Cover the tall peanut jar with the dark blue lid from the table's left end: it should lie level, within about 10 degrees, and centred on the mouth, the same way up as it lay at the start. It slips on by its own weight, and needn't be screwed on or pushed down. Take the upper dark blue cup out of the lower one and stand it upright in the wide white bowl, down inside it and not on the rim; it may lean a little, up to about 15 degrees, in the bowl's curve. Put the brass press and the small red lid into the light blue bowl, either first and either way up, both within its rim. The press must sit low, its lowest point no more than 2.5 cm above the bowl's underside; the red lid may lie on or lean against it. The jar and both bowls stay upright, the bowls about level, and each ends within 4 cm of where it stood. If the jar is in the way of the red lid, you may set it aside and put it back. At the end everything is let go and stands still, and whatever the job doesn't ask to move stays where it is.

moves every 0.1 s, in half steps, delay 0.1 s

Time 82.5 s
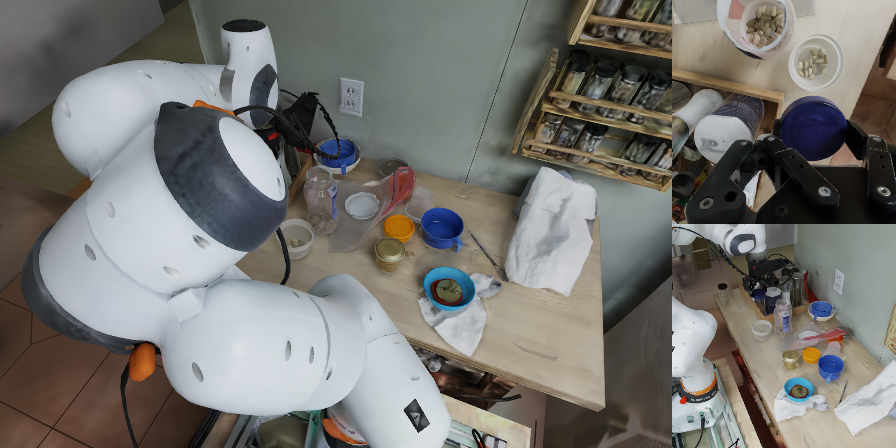C551 R465658411500600501485501401064e465557296

R561462526497504500490
R566460533497504500490
R576454537499504499490
R560460530
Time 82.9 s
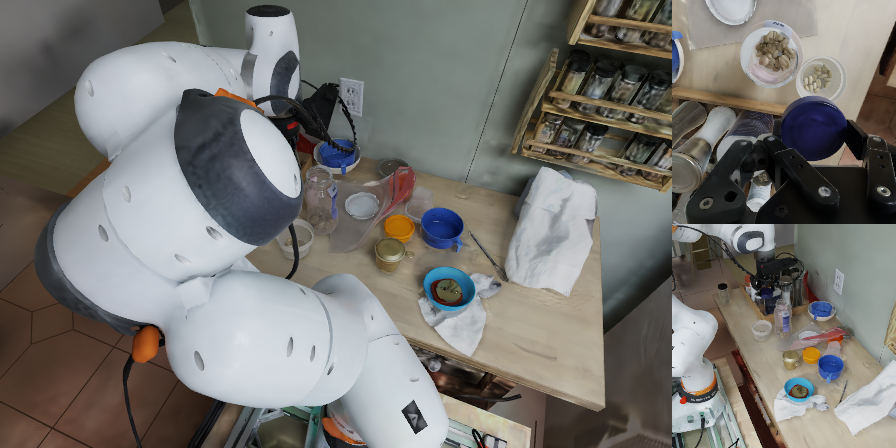C551 R473654414500600501481501402064e467556298

R561474532497504500490
R558486532497504500490
R558494532499506499490
R554498530
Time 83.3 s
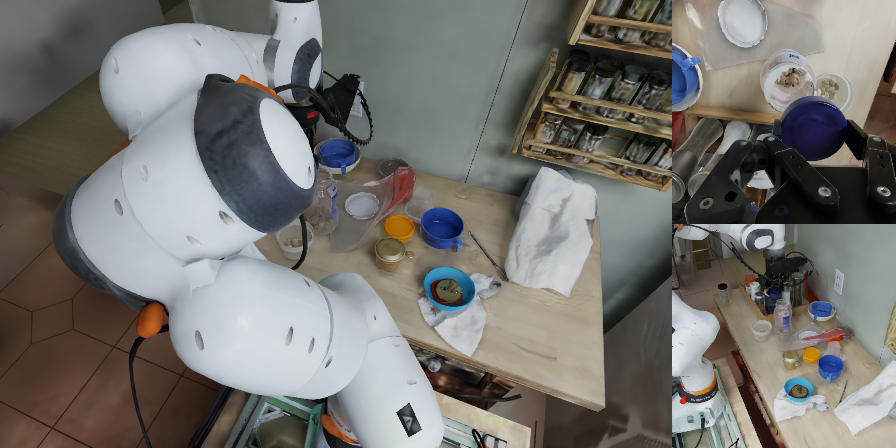C551 R484651419499600501476500403064e470555302

R536498526499502499490e525490532
R519506521e520492525
R507512518
R500518517
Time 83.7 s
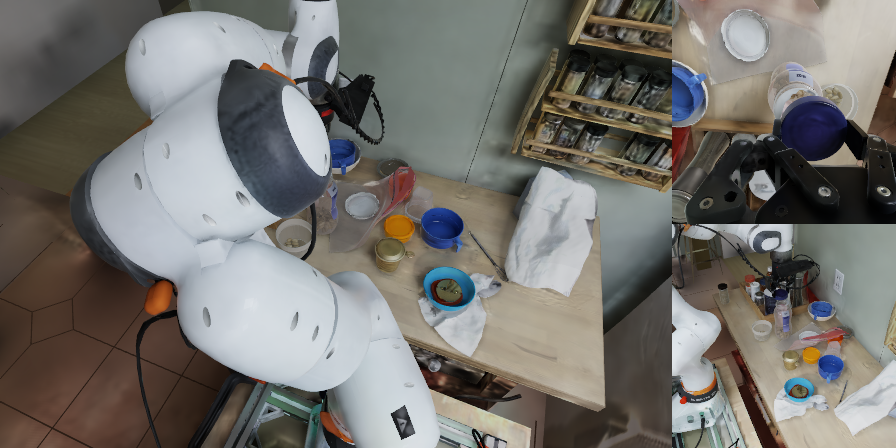C551 R488653420498600499474498403064e472554306

R503518517
R504520515
R509520514
R510522513
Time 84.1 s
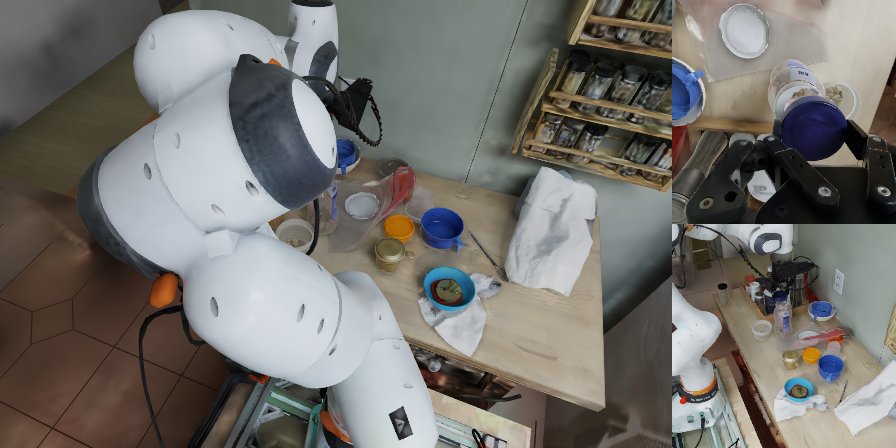C551 R487655420498600499475498403064e473554307

R510520513
R509514511
R507508513
R507504513
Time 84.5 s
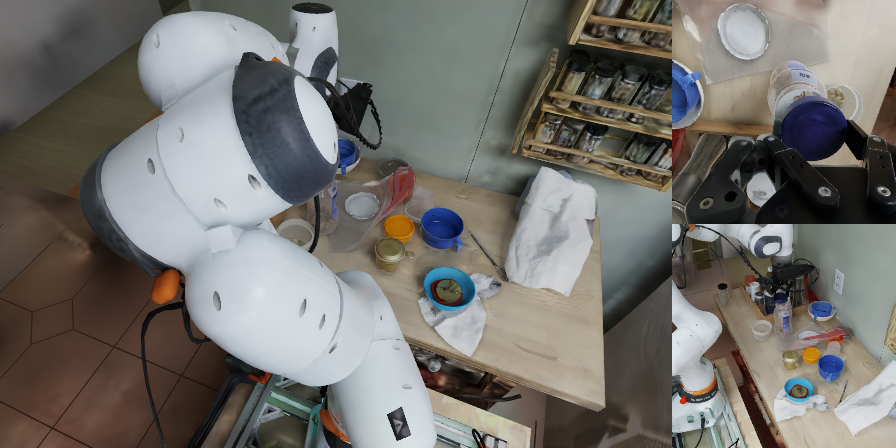C551 R487657420498600499475498403064e473554308

R507502513
R507502513
R507502513
R507502510
R504500507
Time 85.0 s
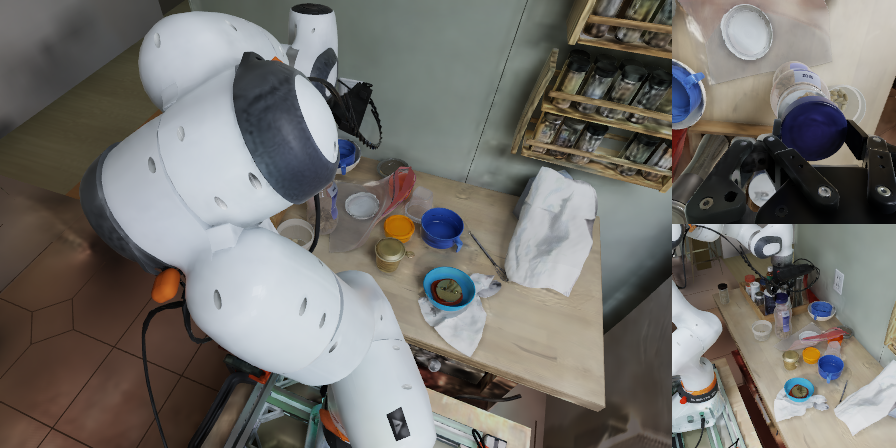C551 R488658421499600500475500403064e473554308

R503500503
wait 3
R501504501
R501510501
R501510501
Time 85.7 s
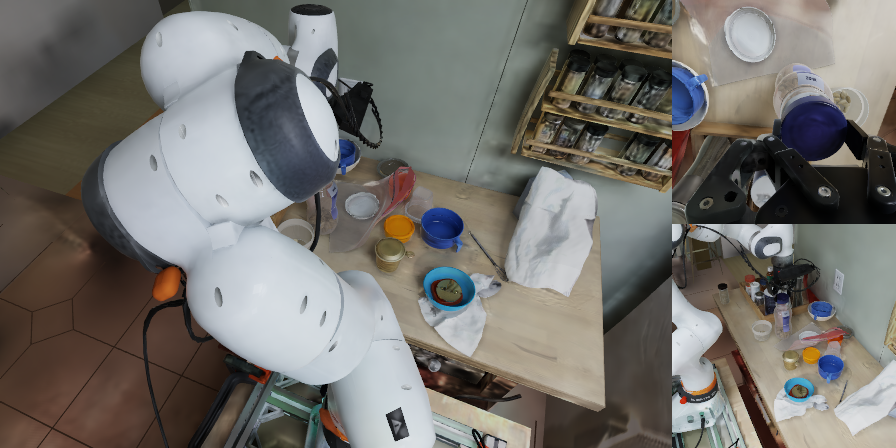C551 R488658422500600500475500403064e473554309

R504514501
R506516500
R506514500
R504510499
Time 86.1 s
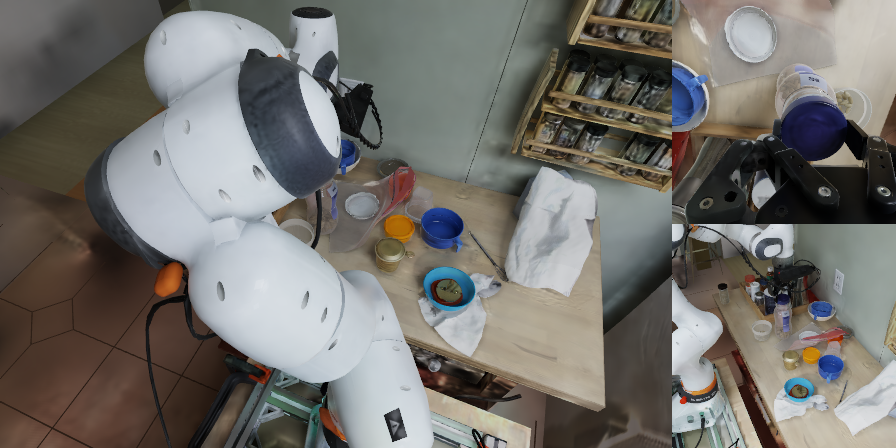C551 R489660423500600500475500403064e474554310

R503508497
R503506497
R501504496
R503504497
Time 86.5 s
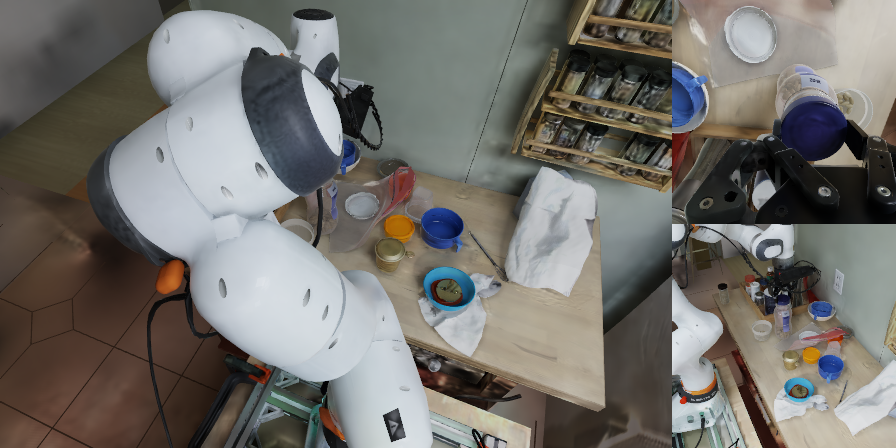C551 R489660422500600500474500403064e474554310

R501502499
R501502499
hold
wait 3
R499500499500500500514
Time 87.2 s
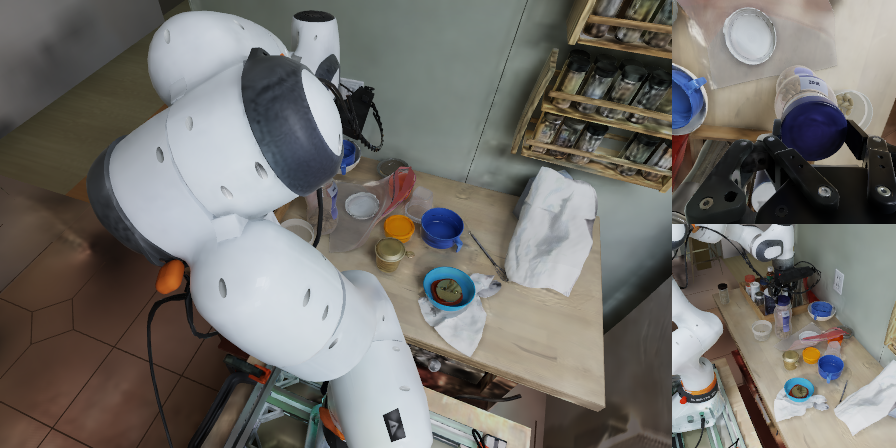C551 R489661422500600500474500403064e474554310

R499500499500500500514
R499500499500500500514
R499500499500500500508
hold
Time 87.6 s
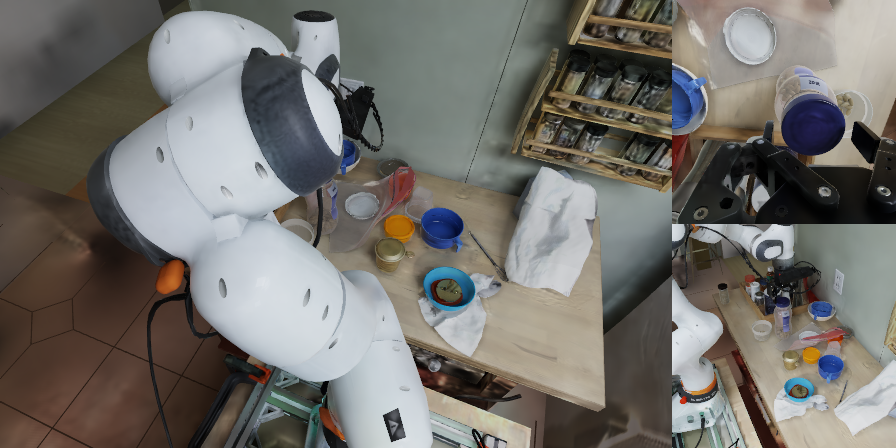C551 R489661422500600500474500403078e474554310

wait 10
R501472501
R501446501
R500400500
R500364497
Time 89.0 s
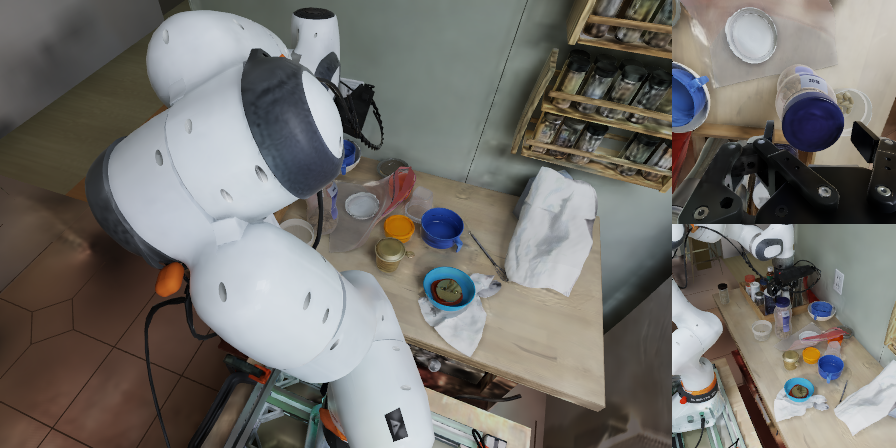C551 R489657422499600501474501403077e474553308

R500360497497500497509
R501370496497500497509
R501414493496500496508e504496484
R504452490e506496491
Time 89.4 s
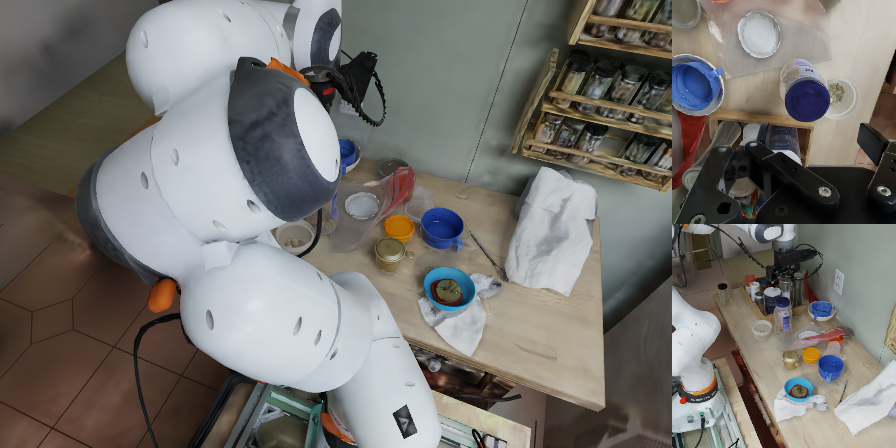C551 R489640423498600502475502403087e474553304

R503478489494502497500
R503488489496502499500
R504490490494502500500
R504490490494504500500
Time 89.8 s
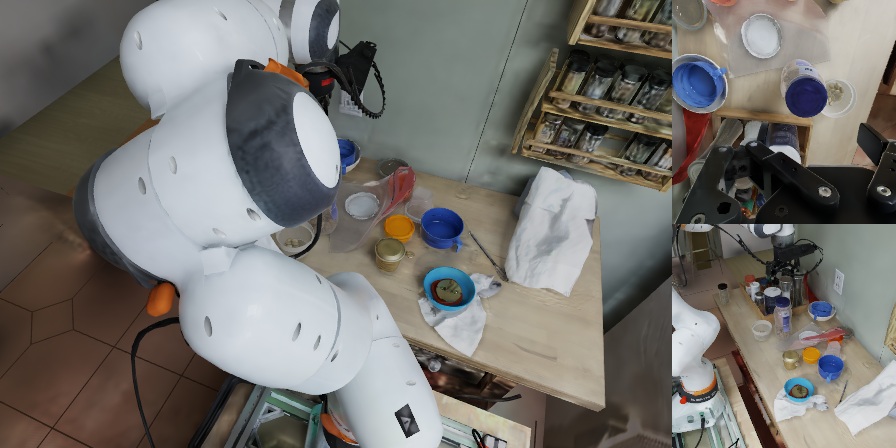C551 R489637423500600502475502403086e474553303

R501490493
R500492497
R499494501
hold
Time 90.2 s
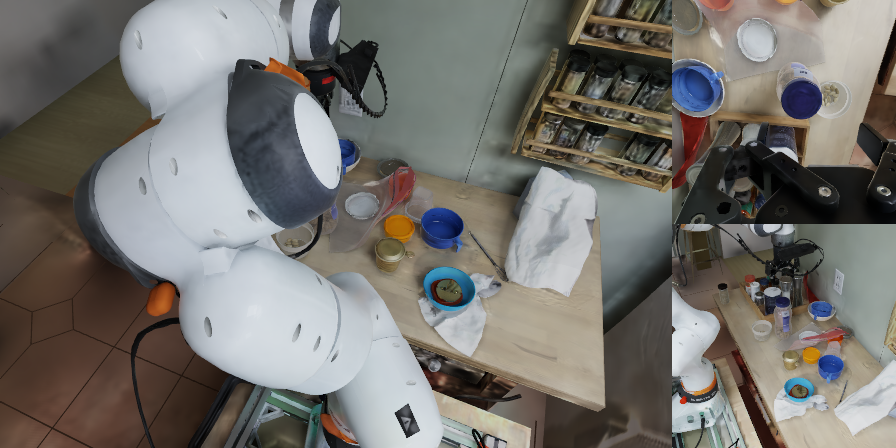C551 R489636422500600500474500403086e474553303

hold
hold
hold
hold
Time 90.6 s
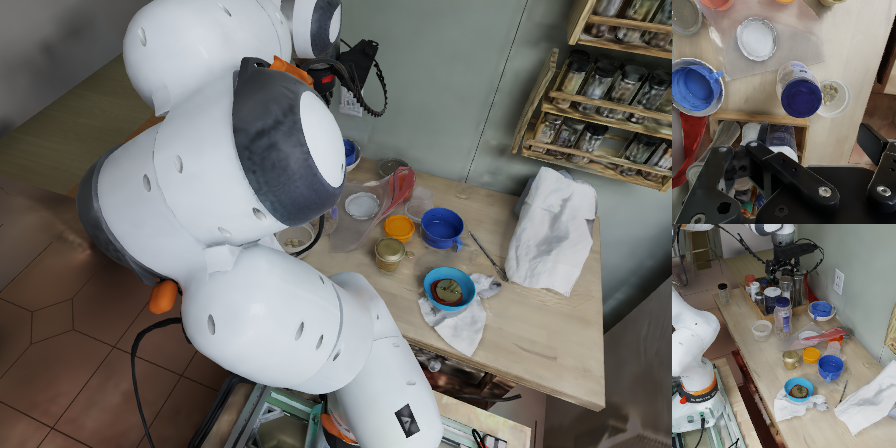C551 R489636422499600500474500404086e475553304

hold
hold
hold
hold
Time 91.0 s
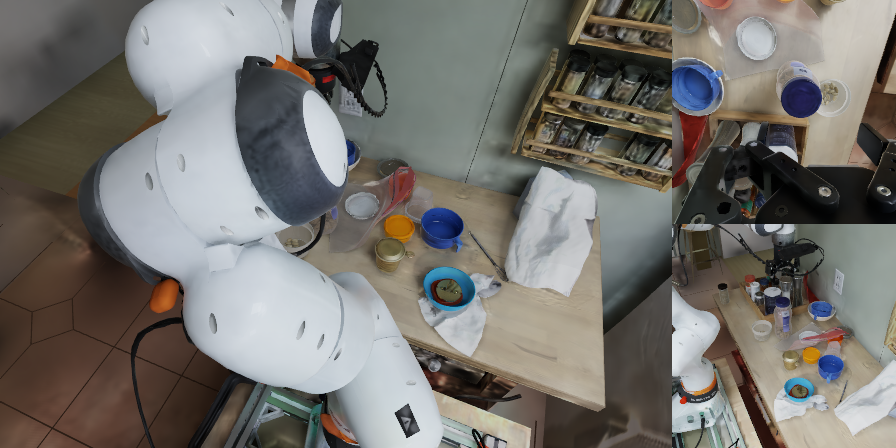C551 R489636422499600500474499404086e475552304

hold
hold
hold
hold
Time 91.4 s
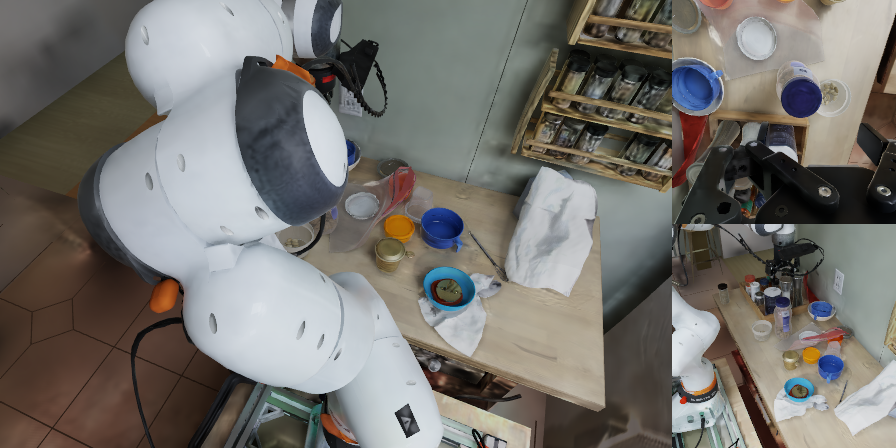C551 R489636422499600500474499404086e475552304

hold
hold
hold
hold
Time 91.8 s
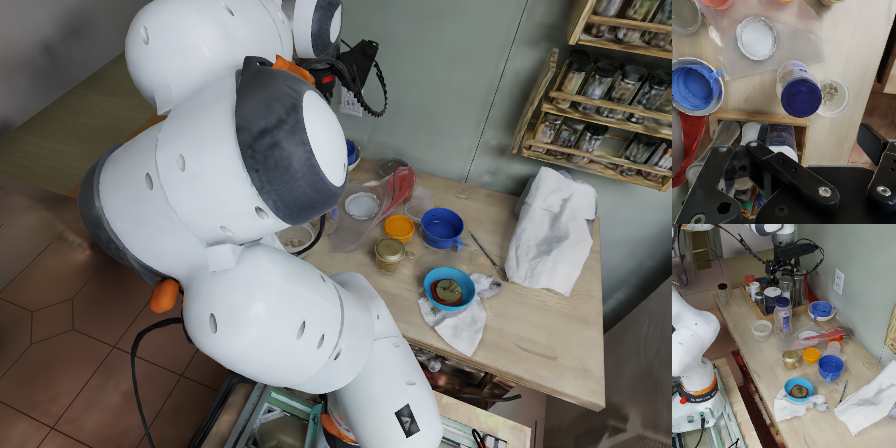C551 R489636422499600500474499404086e475552304

done
